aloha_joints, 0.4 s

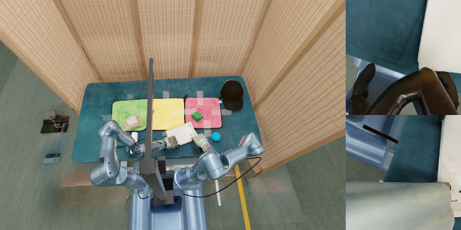R joints 25 -77 0 -117 -49 58 -63, 250 -238 27, -26 17 -95, 91 38 -18, 96, tips -18 78 133, -24 158 136, -35 86 99, -47 84 79, -64 80 72. L joints -73 -101 -8 -103 21 43 83, 248 -44 28, -38 5 -92, 33 -93 -18, 89, tips 35 79 127, 49 154 130, 46 83 83, 57 81 65, 70 83 52. Camera -168 -48 1265, 48 -2 -87, -5 -100 0
[-1.277, -1.757, -0.140, -1.801, 0.372, 0.758, 1.441, 0.93, 0.035, 0.079, 0.127, 0.049, 0.154, 0.130, 0.046, 0.083, 0.083, 0.057, 0.081, 0.065, 0.070, 0.083, 0.052, 0.429, -1.344, -0.008, -2.044, -0.852, 1.019, -1.093, 1.00, -0.018, 0.078, 0.133, -0.024, 0.158, 0.136, -0.035, 0.086, 0.099, -0.047, 0.084, 0.079, -0.064, 0.080, 0.072]

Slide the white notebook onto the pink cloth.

[-1.295, -1.767, -0.175, -1.747, 0.245, 0.875, 1.414, 1.00, 0.035, 0.080, 0.126, 0.049, 0.153, 0.130, 0.046, 0.083, 0.083, 0.057, 0.081, 0.065, 0.070, 0.083, 0.052, 0.637, -1.373, 0.097, -1.932, -0.615, 0.931, -1.084, 1.00, -0.018, 0.078, 0.133, -0.024, 0.158, 0.136, -0.035, 0.086, 0.099, -0.047, 0.084, 0.079, -0.064, 0.080, 0.072]
